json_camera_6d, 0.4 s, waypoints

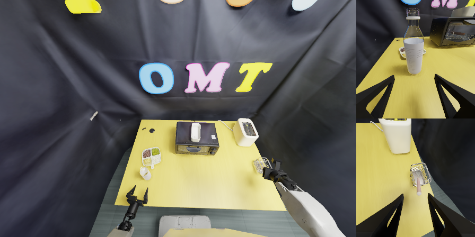R 607 349 760, 33 5 94, 93 13 -33, 54. L -259 489 793, 17 -59 79, 99 12 -11, 89. Base. Camera 995, 0 -66 -75
{"right": {"position": [0.607, 0.349, 0.760], "rotation": [0.144, -0.990, 0.007, 0.934, 0.133, -0.331], "gripper": 0.054}, "left": {"position": [-0.259, 0.489, 0.793], "rotation": [0.031, -0.800, -0.599, 0.986, 0.124, -0.114], "gripper": 0.089}, "base": [0.000, 0.000, 0.000]}

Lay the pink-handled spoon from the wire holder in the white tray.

{"right": {"position": [0.615, 0.353, 0.759], "rotation": [0.140, -0.990, 0.031, 0.930, 0.121, -0.346], "gripper": 0.055}, "left": {"position": [-0.259, 0.489, 0.793], "rotation": [0.033, -0.800, -0.599, 0.986, 0.125, -0.113], "gripper": 0.090}, "base": [0.000, 0.000, 0.000]}
